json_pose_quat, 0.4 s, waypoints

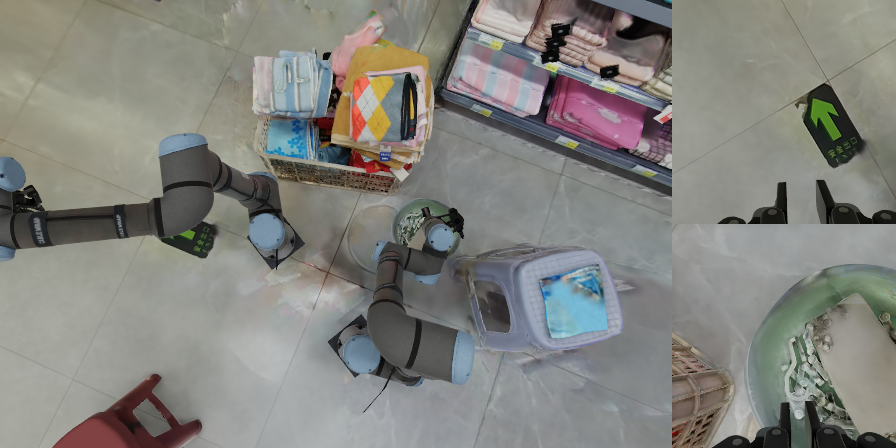R 494 -58 242, 29 22 -93, -27 -92 -30, 13. L -456 647 633, 0 1 -100, 100 0 0, 23. Camera 52 -56 1709, 11 14 -98, 78 -63 0
{"right": {"position": [0.494, -0.058, 0.242], "rotation": [0.132, -0.971, 0.155, -0.127], "gripper": 0.013}, "left": {"position": [-0.456, 0.647, 0.633], "rotation": [0.001, -0.708, -0.706, -0.003], "gripper": 0.023}}

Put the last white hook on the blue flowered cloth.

{"right": {"position": [0.493, -0.004, 0.085], "rotation": [0.150, -0.967, 0.147, -0.143]}, "left": {"gripper": 0.024}}
